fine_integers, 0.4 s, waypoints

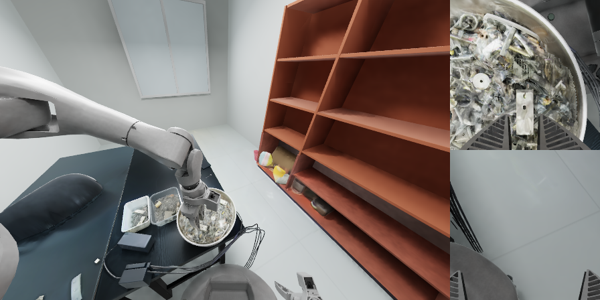R 203 -283 -177, 50 -2 -87, 0 -100 2, 119. L 330 134 124, 0 0 -100, -97 26 0, 28. Base. Camera 48 23 675, 84 1 -54, 1 -100 0
20275,-28285,-17708,30171,34,8051,11895,33045,13354,12427,-19125,24905,-47,2841,0,0,0

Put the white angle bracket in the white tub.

20275,-28285,-17707,30163,62,8045,11895,32612,13184,11981,-19203,24918,37,2985,0,0,1
